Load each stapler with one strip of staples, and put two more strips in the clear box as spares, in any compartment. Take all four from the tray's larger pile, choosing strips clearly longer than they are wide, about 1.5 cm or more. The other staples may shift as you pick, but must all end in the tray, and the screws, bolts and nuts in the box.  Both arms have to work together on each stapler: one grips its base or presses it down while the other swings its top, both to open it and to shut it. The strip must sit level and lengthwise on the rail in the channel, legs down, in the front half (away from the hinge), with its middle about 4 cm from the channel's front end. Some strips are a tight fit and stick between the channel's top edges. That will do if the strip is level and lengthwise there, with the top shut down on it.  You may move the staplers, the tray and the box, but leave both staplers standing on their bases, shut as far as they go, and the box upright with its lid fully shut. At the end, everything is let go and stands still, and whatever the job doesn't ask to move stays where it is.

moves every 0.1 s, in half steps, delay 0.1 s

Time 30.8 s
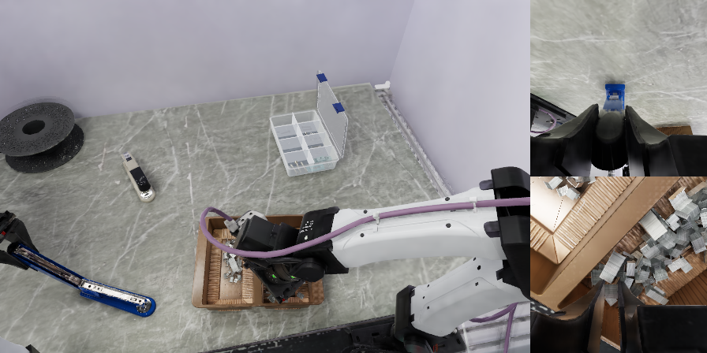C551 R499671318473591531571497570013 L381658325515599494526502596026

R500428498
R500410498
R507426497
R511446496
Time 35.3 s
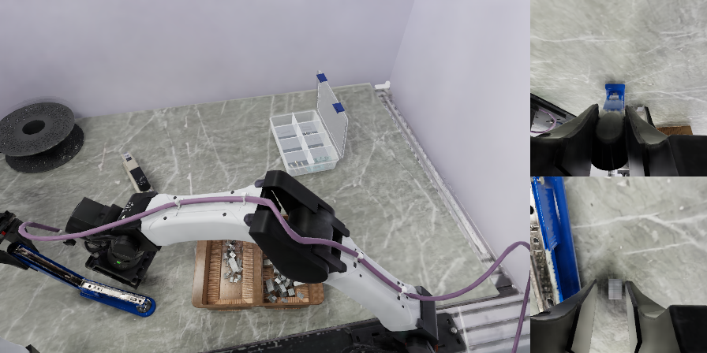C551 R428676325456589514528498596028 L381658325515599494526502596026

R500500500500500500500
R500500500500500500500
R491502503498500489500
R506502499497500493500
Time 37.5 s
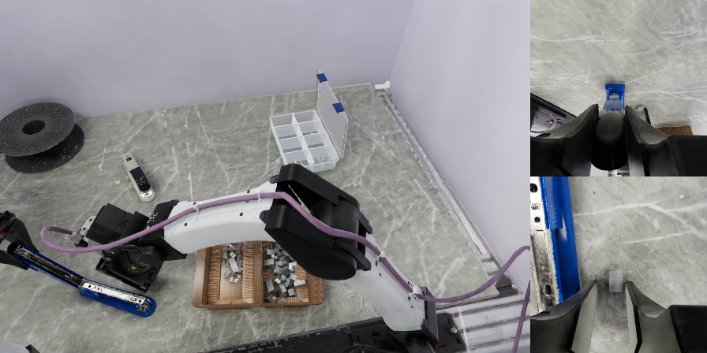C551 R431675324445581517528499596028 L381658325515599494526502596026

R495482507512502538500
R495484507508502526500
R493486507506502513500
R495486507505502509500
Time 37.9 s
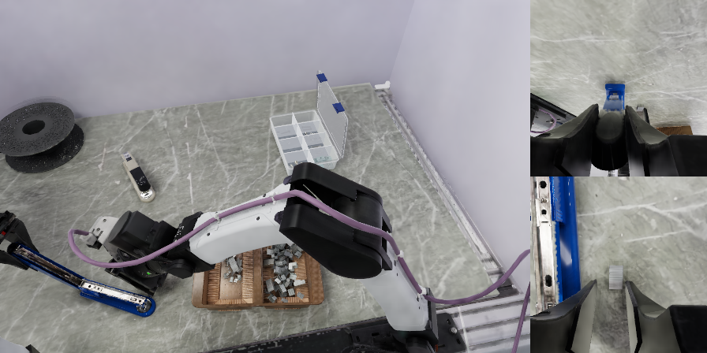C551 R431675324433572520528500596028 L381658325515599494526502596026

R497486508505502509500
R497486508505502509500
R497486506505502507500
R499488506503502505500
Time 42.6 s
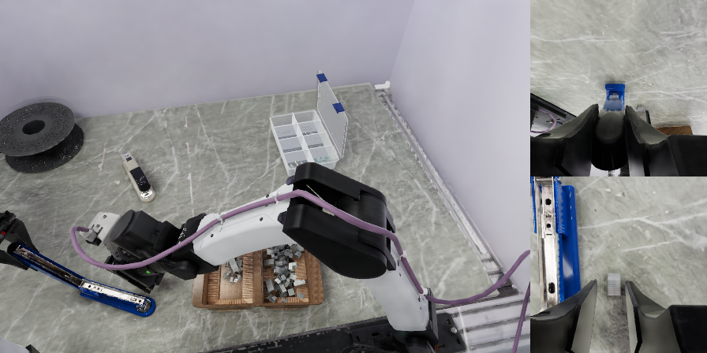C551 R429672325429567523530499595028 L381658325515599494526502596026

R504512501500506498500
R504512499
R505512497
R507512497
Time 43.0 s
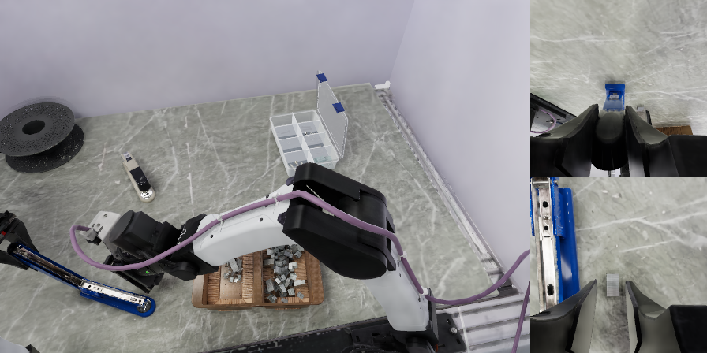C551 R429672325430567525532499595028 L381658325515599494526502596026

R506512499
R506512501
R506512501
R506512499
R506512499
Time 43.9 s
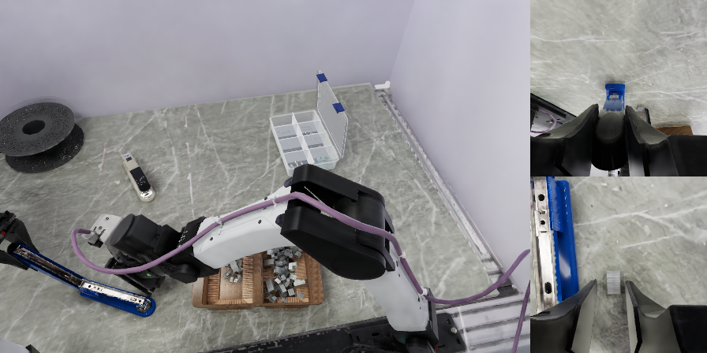C551 R430674325431568525533499594028 L381658325515599494526502596026

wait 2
R500498502500500500495
R498498502500500500495
R498498502500500500490
R498498500500500500490
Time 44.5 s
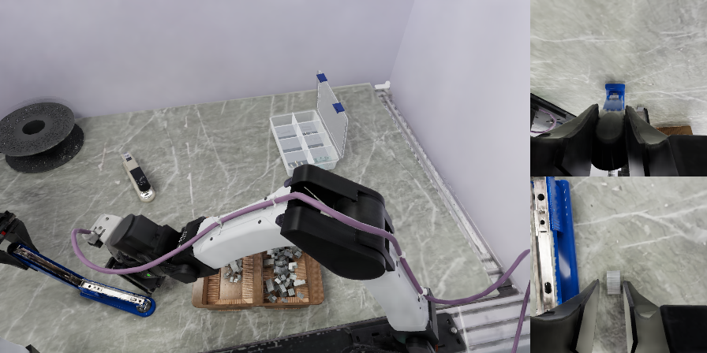C551 R430674325431568525533499594022 L381658325515599494526502596026

R500498502500500500490
R500498502500500500492
R498498502500500500494
R498498500500500500494
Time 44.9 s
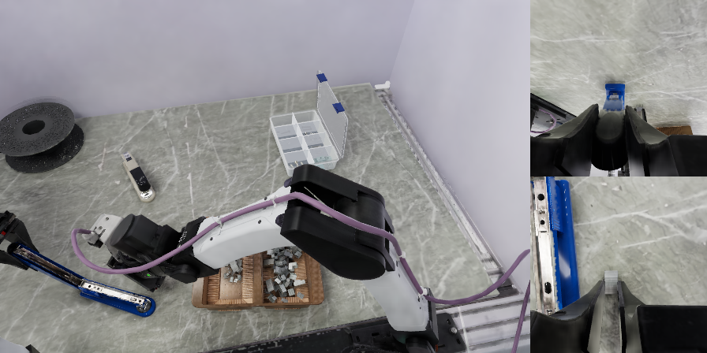C551 R430674325431568525533499594013 L381658325515599494526502596026

R498498498500500500495
R498498500500500500495
R500498500500500500505
hold
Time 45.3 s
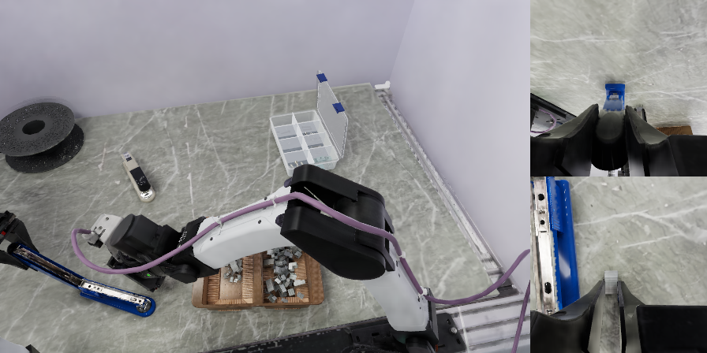C551 R430674325431568525533499594012 L381658325515599494526502596026

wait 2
R498472500
R500446502
R498426498494504499500
R499408496490510500500
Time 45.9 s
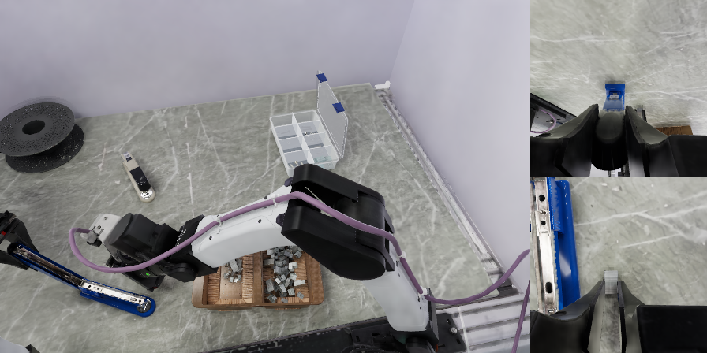C551 R430673325432569525533499594013 L381658325515599494526502596026

R498408486474526500500
R500412478458542497500
R503422470446552495500
R508436465440558492500
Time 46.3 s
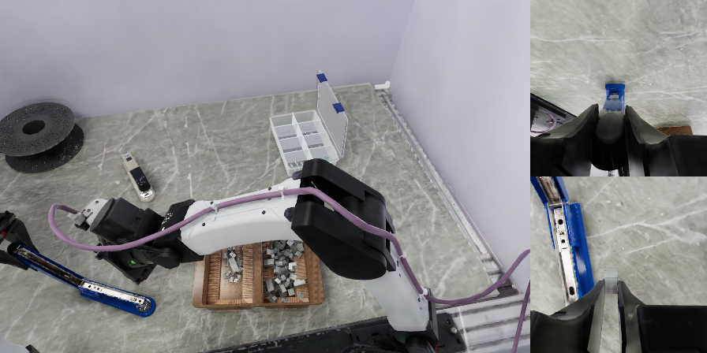C551 R427663324435572524543509590013 L381658325515599494526502596026

R517464460439558488500
R519490457440554484500
R520518453450542484500
R516536450460532483500
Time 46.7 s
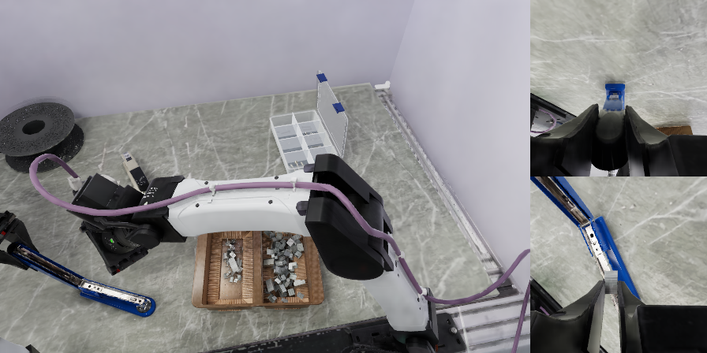C551 R425653321440577522564530571013 L381658325515599494526502596026

R514546450474518486500
R504544448483510491500
R500528462490504496500
R502518474492502497500
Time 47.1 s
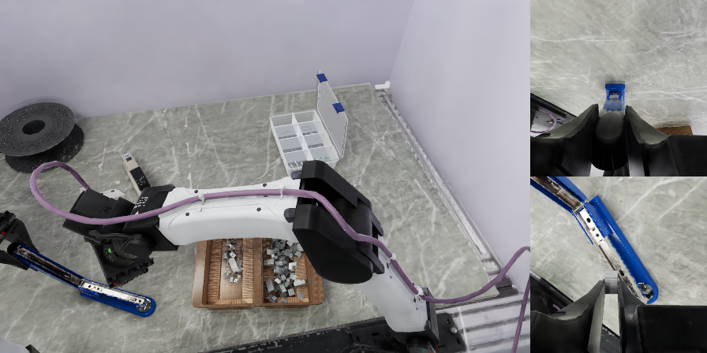C551 R425659316446582518572534560013 L381658325515599494526502596026

R504514488
R505512493
R505512493
R505510493
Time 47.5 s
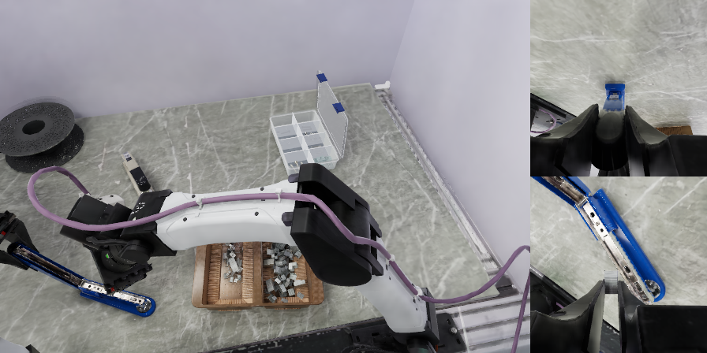C551 R425660314447583518573534559013 L381658325515599494526502596026

R505510495
R507510495
R507510495
R507508497
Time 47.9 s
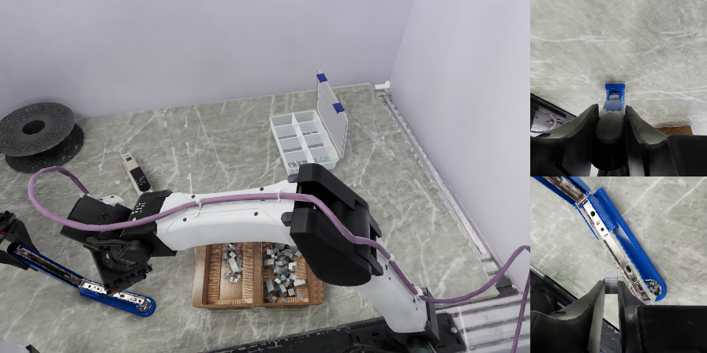C551 R425660314447583517573535559013 L381658325515599494526502596026

R504504499
hold
hold
R502506502502500500490
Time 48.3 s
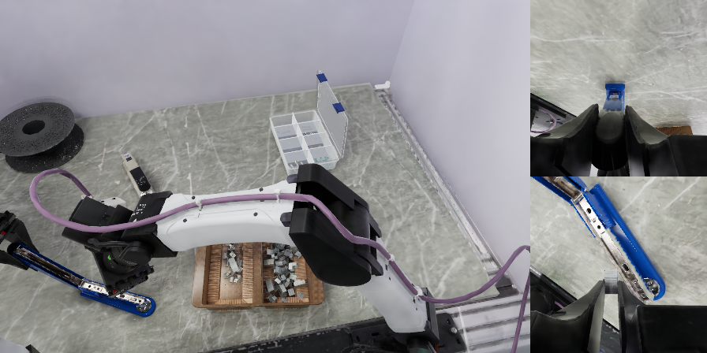C551 R426661314447583517573534559013 L381658325515599494526502596026

R503512507
R501510506
R495502507
R490494509
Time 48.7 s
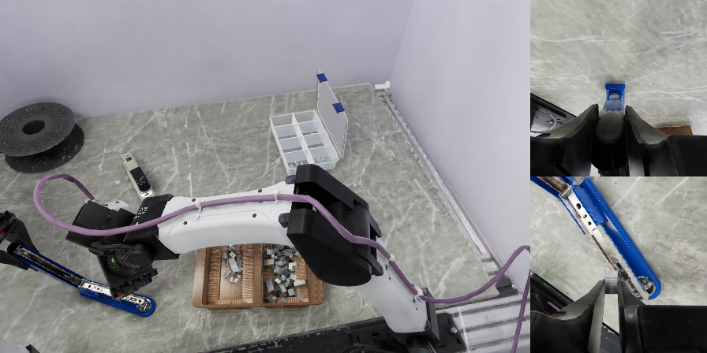C551 R427663313449585516574533559013 L381658325515599494526502596026

R490494509
R493494507
R493494507
R495496507
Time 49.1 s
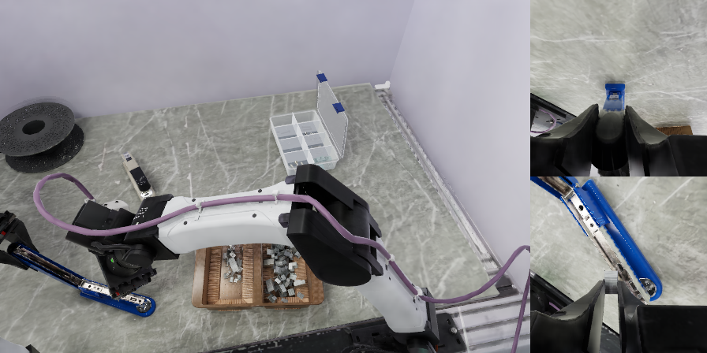C551 R427663313448584516574534559013 L381658325515599494526502596026

R497496506
R497498504
hold
hold
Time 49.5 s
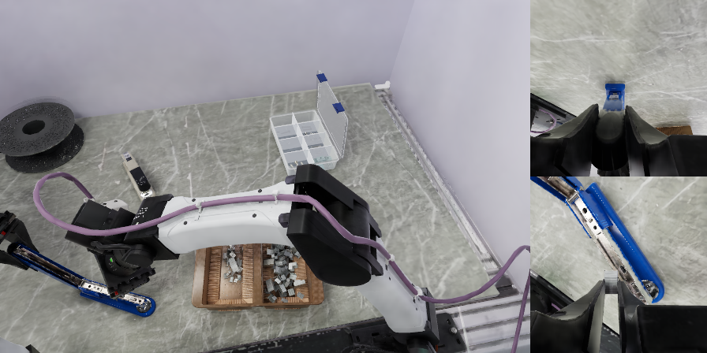C551 R426662314447583517573535559013 L381658325515599494526502596026

hold
hold
R502506500
R502512500
R502518500
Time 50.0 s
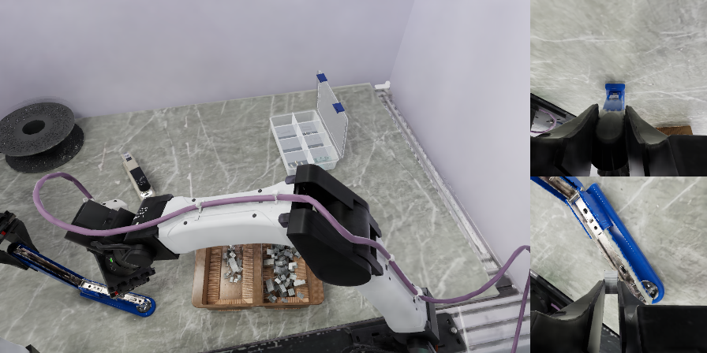C551 R426663314447583517573534559013 L381658325515599494526502596026

R502520500
R500516502
R500510502
R500508502
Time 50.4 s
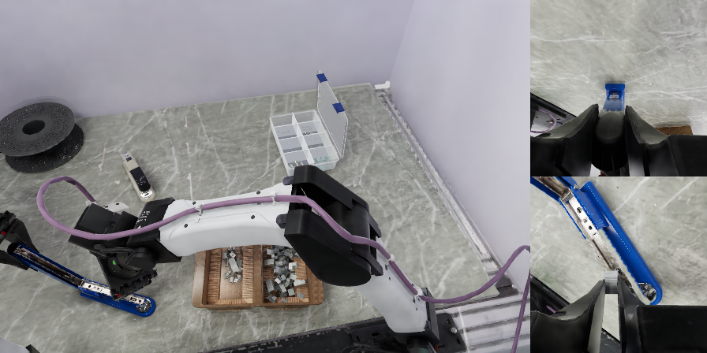C551 R426665313447583517573534559013 L381658325515599494526502596026

R500504500
R500506500
R502506500
R502504500
R502504500
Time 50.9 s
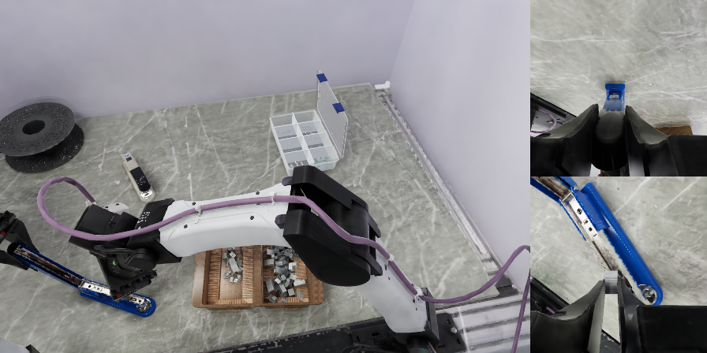C551 R426665314447583517573535559013 L381658325515599494526502596026

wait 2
R500502502504494499490
R501502504509486497490
R501502504517476495490
R501502504521466493490
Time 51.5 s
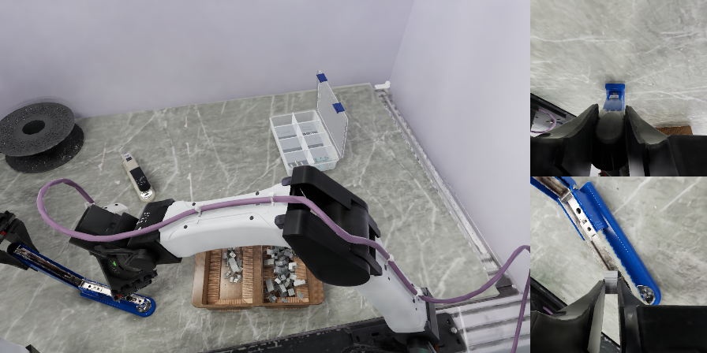C551 R426665314447583517571533562013 L381658325515599494526502596026

R500502502526462492490
R501502504528460490490
R501502504528460490490
R504502503528460488490
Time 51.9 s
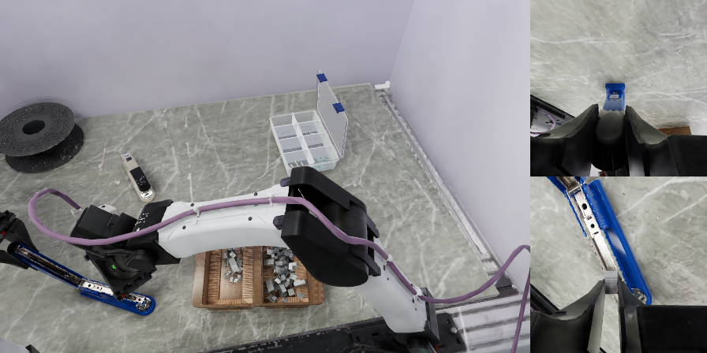C551 R426666314445582517559524577013 L381658325515599494526502597026

R504502503526462488490
R504502501526464488490
R506502501524468488490
R508504499522470487490
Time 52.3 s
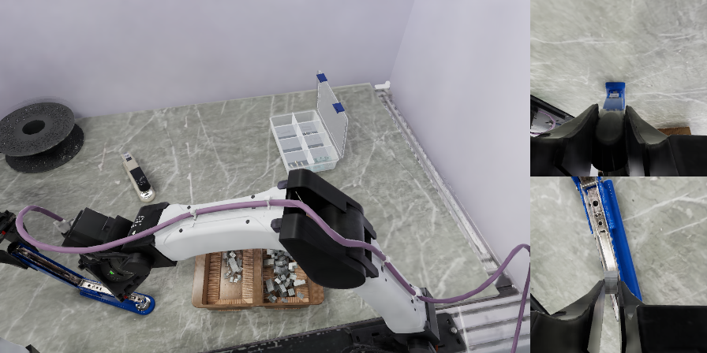C551 R426666314444581517547514587013 L381658325515599494526502597026

R508504499522472489490
R508504499522474491490
R510504500521478497490
R510506500518482501490
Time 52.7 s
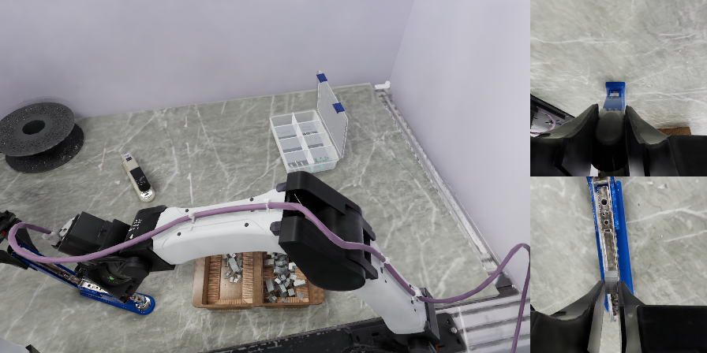C551 R425666314443581517536506593013 L381658325515599494526502597026

R512506500517486509490
R514506498514490514490
R514506498513494520490
R514506498513498522490
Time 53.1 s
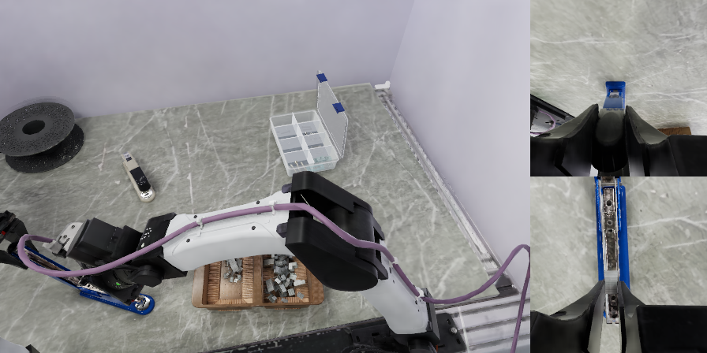C551 R426666314436575518530502596013 L381658325515599494526502597026

R512504498510498514490
R512504498505500505490
R510504500
R512504498
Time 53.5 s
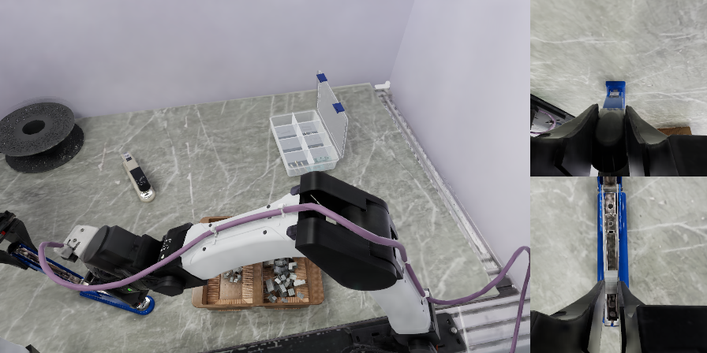C551 R426666314430568520528500596012 L381658325515599494526502596026

R512502498
R512504498
R511504498
R511504498
R512504498
R512504498
R510504500
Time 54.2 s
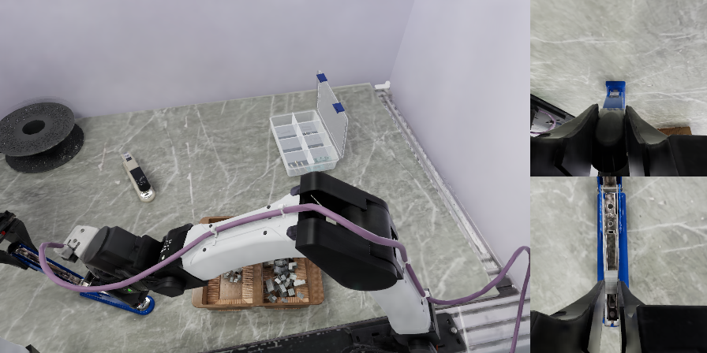C551 R426666314429568521528500596012 L381658325515599494526502596026

R510504500
R510504500
R510504500
R510502500
R510504500
R508504499
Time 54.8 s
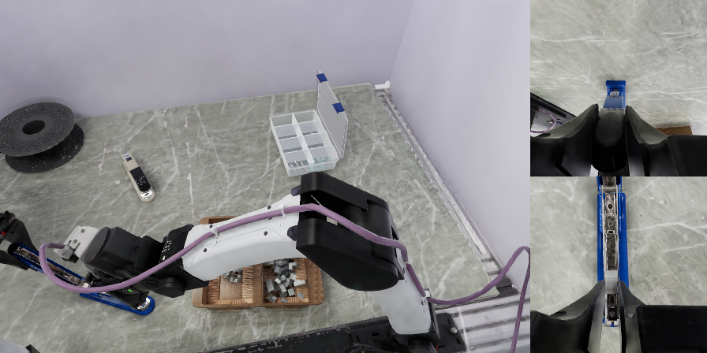C551 R426666313429568521528500596013 L381658325515599493526503596026

R508504501
R506504501 L497502504
R506504501 L497502504
R504504501 L497502504
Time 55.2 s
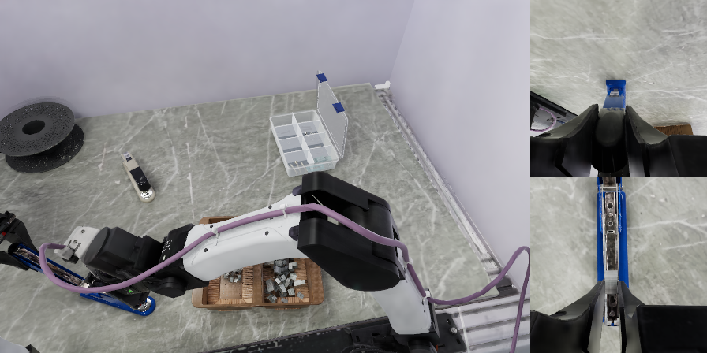C551 R427666313430568521528500596013 L382658325516598493526503596026

R504504501 L495502503
R504504501 L495502503
R502504500 L495502503
L497502504
L497502504
L497502504
L495502503
L495502503
R500502498500500500529 L495502503
R500500498500500500529 L497502504
R498500500500500500526 L497502504
R488492496499498506500 L497502504
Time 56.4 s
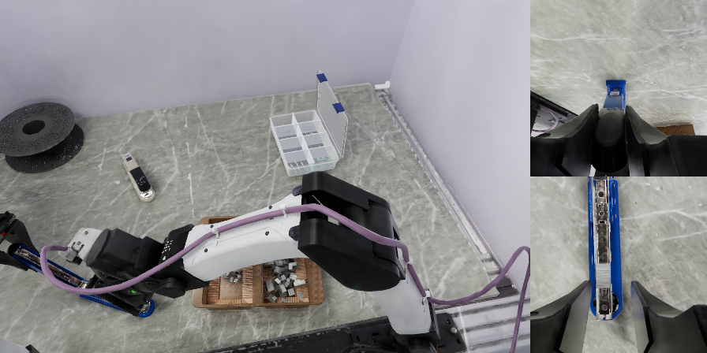C551 R430669314435572522529497596039 L381658325516599493528502596026

R466472498499498516500 L500500502
R460468499501498520500
R460468499501498520500
R472464496502496527510
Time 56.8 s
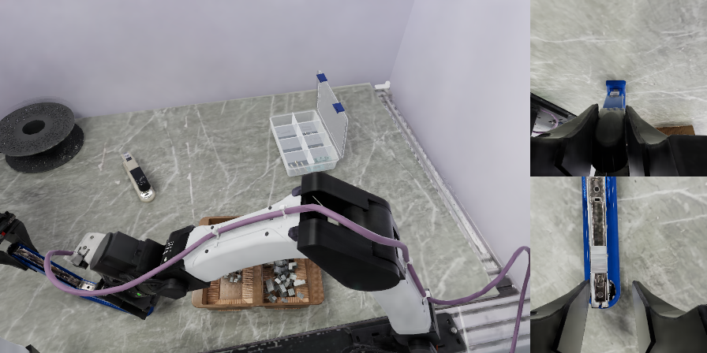C551 R432670313437574522529497596041 L381658325515599493528502596026

R489464492505496533510
R510466489506496535517
R522456489508496538511
R497436491508496536508
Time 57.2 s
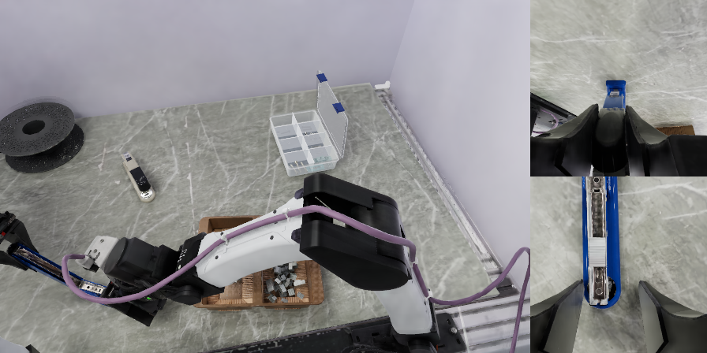C551 R435673313432570522529498596056 L381658325515599493528502596026

R477430494509496534500
R470438497506498525500
R480456499505498517500
R490464498504498513500
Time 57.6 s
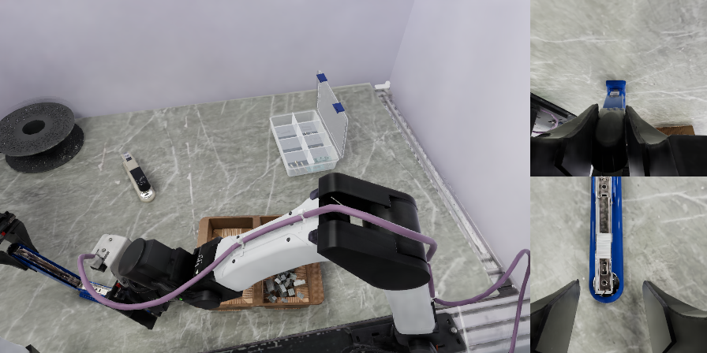C551 R434669312425563522528500596060 L381658325515599493527502596026

R490466498504498513500
R492468499504498511500
R494476499503500509500
R498490500
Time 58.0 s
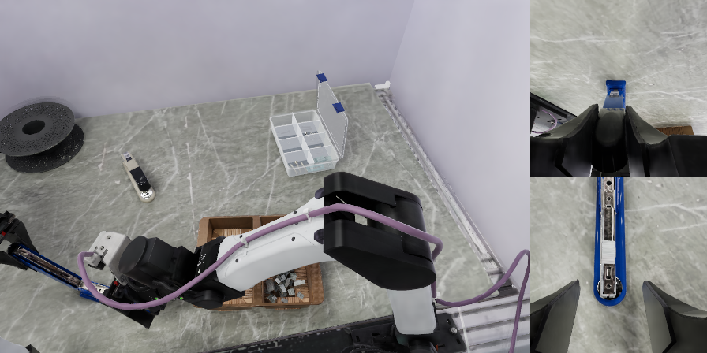C551 R433665312422559522527500596060 L381658325515599493527502596026

hold
R506510503
R504508503
R502506502
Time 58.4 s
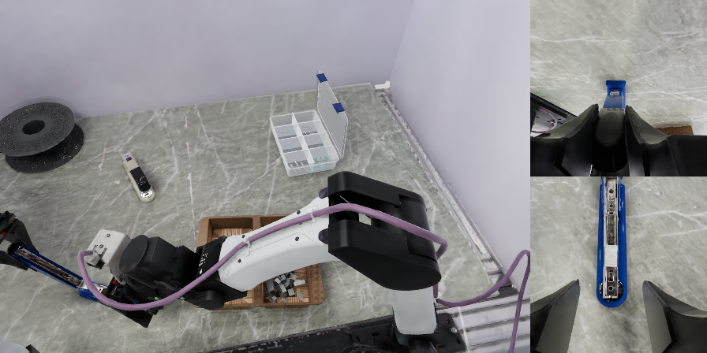C551 R433664312421557522527500596060 L381658325515599493527502596026

R502506500
R502506500
R502506500
R502506500
R502506500
R502506500
R500524498
R499544496
R497566495
R497584495
R496572497
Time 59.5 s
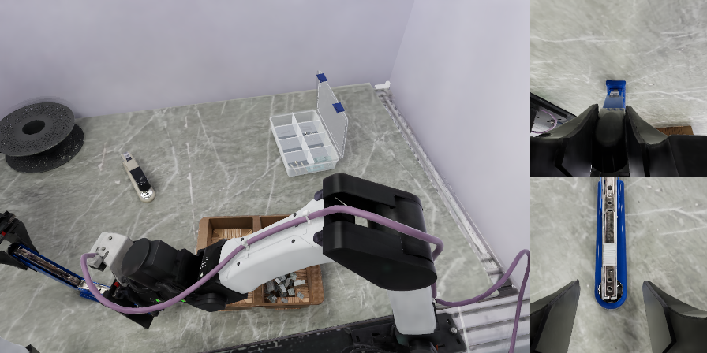C551 R433667312421557523527499596060 L381658325515599493527502596026

R496546497
R490514498
R488502498
R492506499500500502494
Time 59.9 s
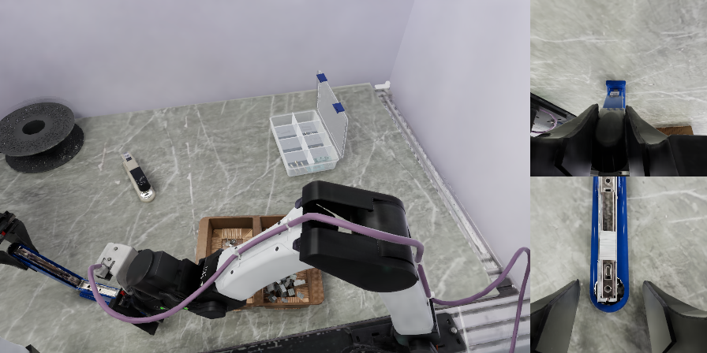C551 R433674312422559523527499596060 L381658325515599493527502596026

R494510499500500500494
R496510499500500500488
R496510499500500500488
R498506500500500500488
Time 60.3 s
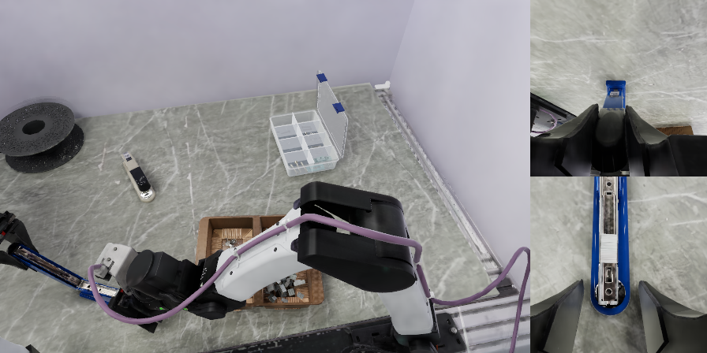C551 R433674312422558523527499596050 L381658325515599493527502596026

R498502500500500500488
R500502500500502500488
R500502500500500500488
R500502500500500500488
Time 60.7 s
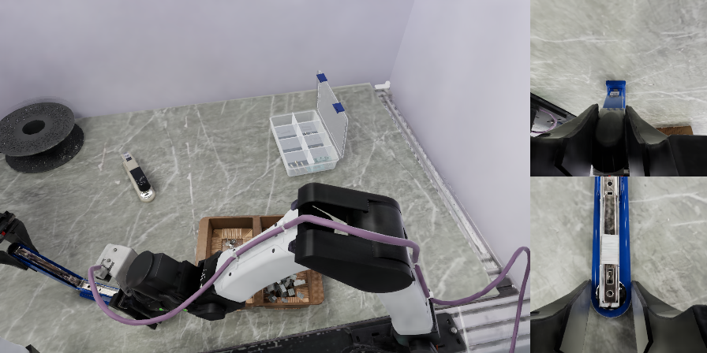C551 R433674311422558523527499596038 L381658325515599493527502596026

R500502500500500500494
R500502500500500498494
R500500500500500500494
R500500500500500500504
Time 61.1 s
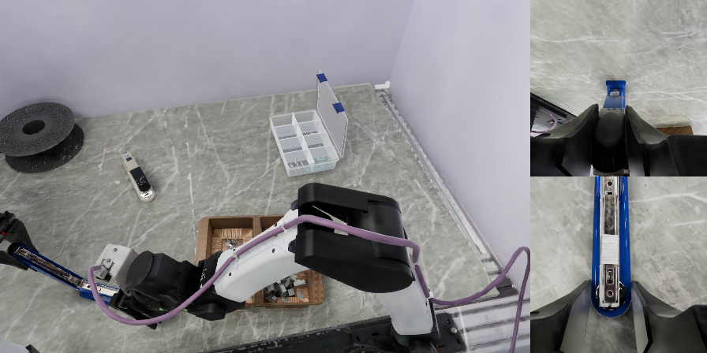C551 R433674311422558523527499596038 L381658325515599493527502596026

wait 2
L515492496
L532482491
L556468483
L577454474498498498500
L601448466
L618452460495496491500
L625468455492494489500
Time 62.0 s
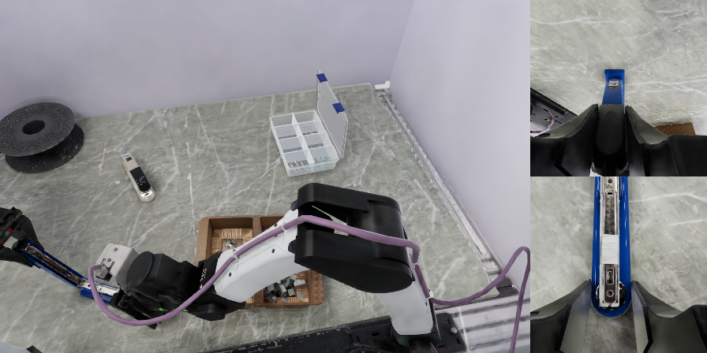C551 R433674312422558524529499596038 L387652324509599496528501596027

L627482454490494486500
L627502454490492484500
L621516457490490484500
L607532463492490489500
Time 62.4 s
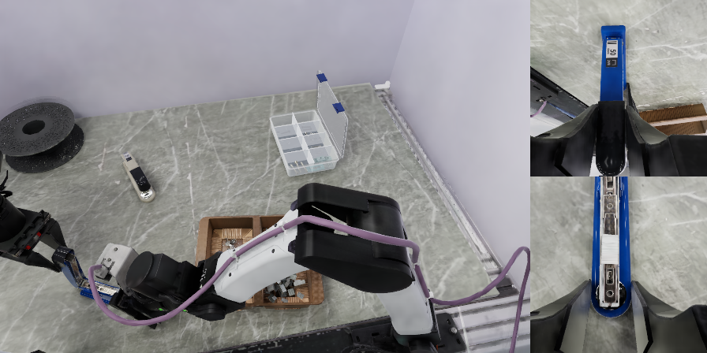C551 R432674312422558524528499596038 L404650319511599495529501596026

L594542469495490493500
L581554477499490496500
L572562481501492496500
L555556489503492496504
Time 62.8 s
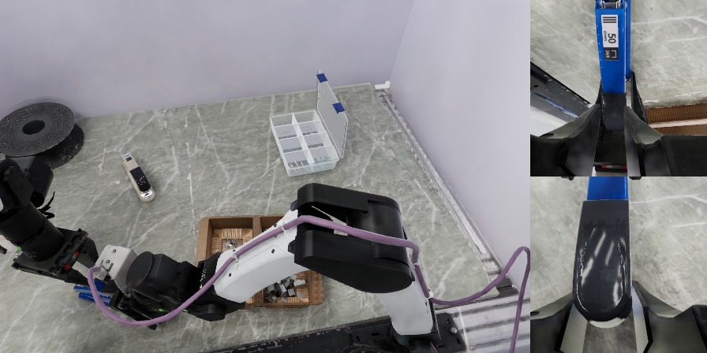C551 R432674311421557522526499596038 L418657314513599491528505596022

L538550502507492497504
R500500500500500500500 L500500500500500500500
L500500500500500500504
L500500498498502500504
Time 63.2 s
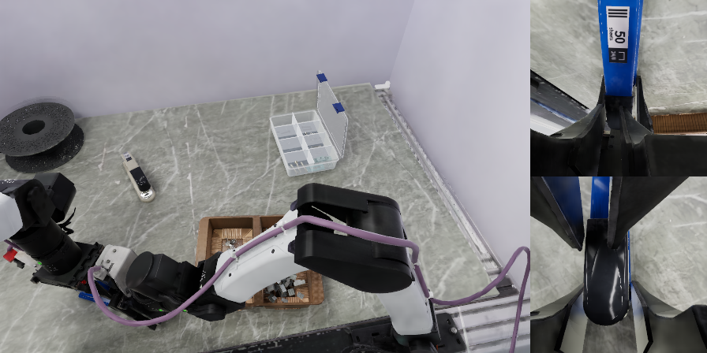C551 R432674311421557522527499596038 L422663312514599490527506596015

L503504496
L503504494498502500504
L503502496498502500504
L503502494
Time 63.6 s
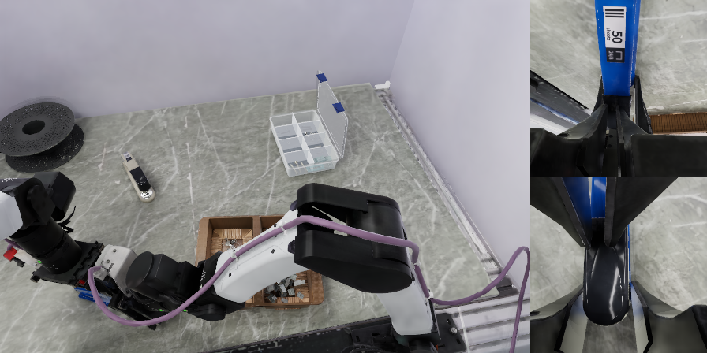C551 R432674311421557522527499596038 L422663312514599490527506596008

L501502494498502500504
L501502496
L501502496498502500504
L501502496500502500504
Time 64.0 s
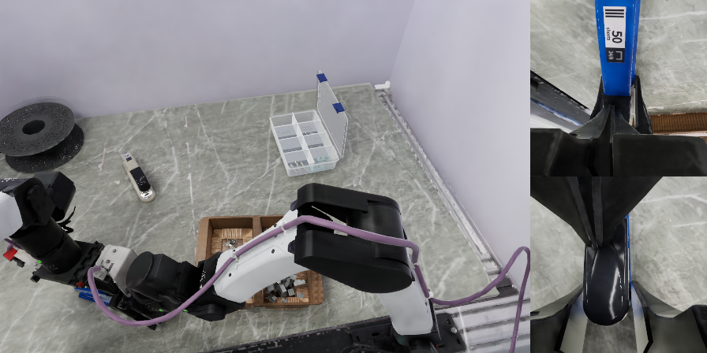C551 R432674311421557522527499596038 L422663312514599490527506596001

L500502498
L500500500
hold
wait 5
L501496506504496499540
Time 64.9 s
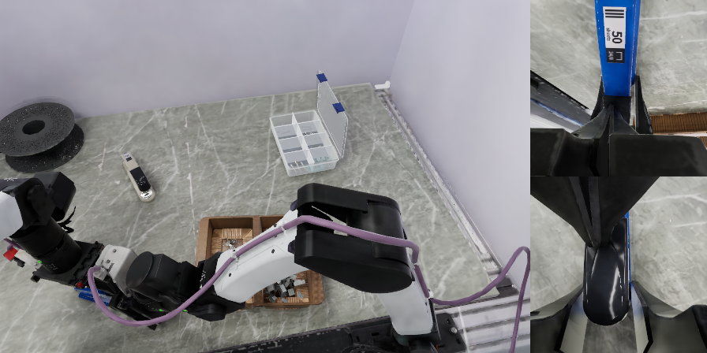C551 R432674311421557522527499596038 L422663312514599490527506596000

L502494512507494497540
L502494511507494497540
L503494509507496497517
L505494507505496497513
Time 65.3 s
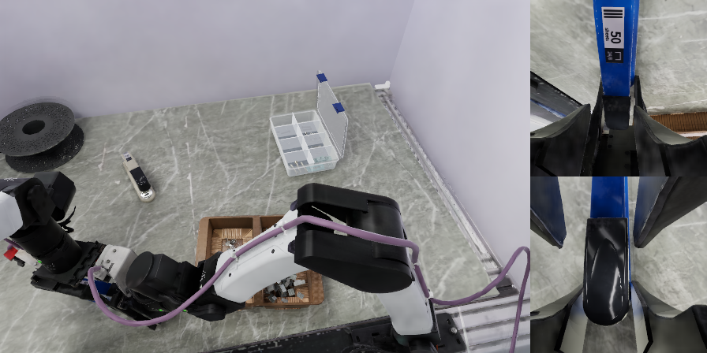C551 R432674311421557522527499596038 L422663312514599490527506596045

L503494507504496499506
L503494505504496499500
L503494505504496499500
L503494505504496499500
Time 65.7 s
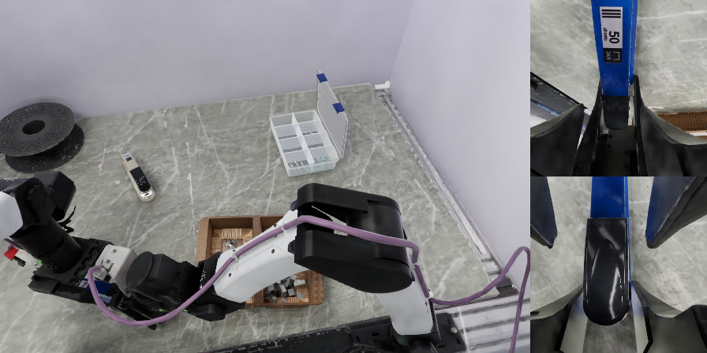C551 R432674311421557522527499596038 L422663312514599491527505596054

L501496504
hold
hold
hold
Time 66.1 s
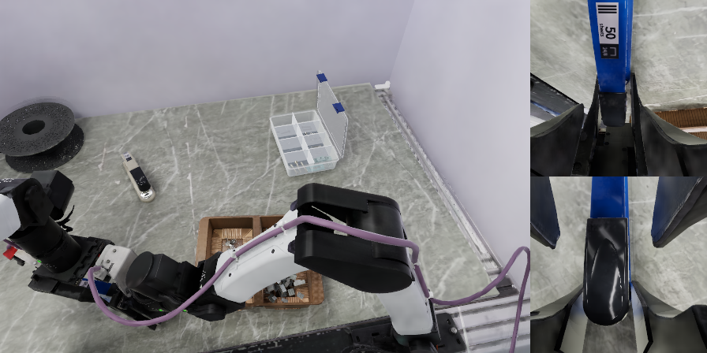C551 R432674311421557522527499596038 L422662313515599493526503596054

hold
hold
L502512498
L505524497
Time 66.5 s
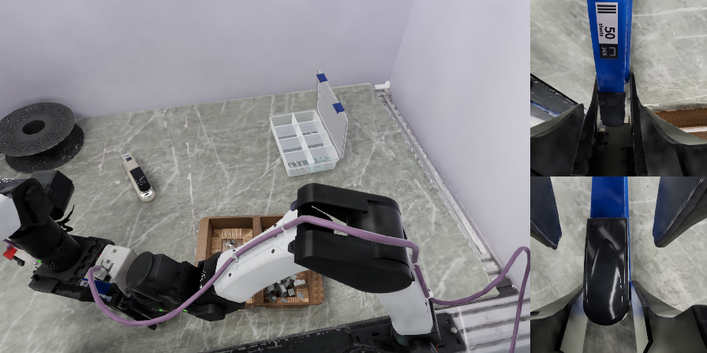C551 R432674311421557522527499596038 L422662313515599493526503597054

L507534497500500500494
L508536501500500500494
L507538505502500500491
L509538506502502500495
